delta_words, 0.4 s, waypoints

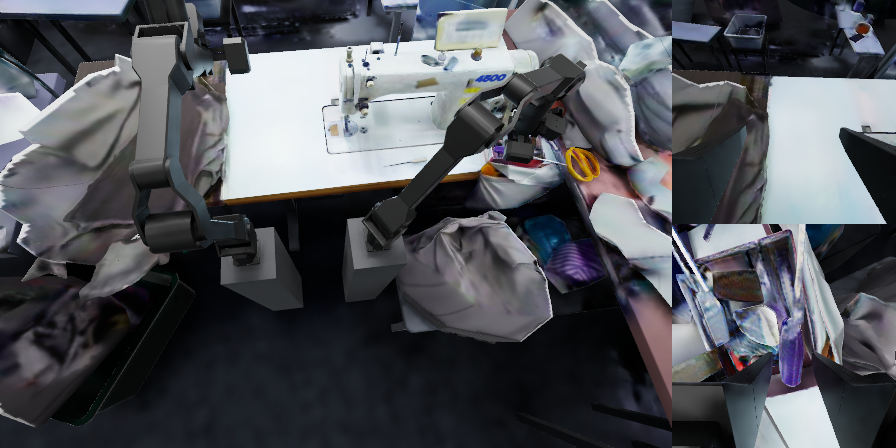R 479 707 498, 13 99 -4, -30 0 -95, 36. L -270 489 564, -8 65 75, 99 0 11, 85. Camera 774, 0 93 36, 100 0 0

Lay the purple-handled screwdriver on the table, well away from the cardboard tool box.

R right 2 down 16 tipaway 0 open 1 L right 0 tipaway 0
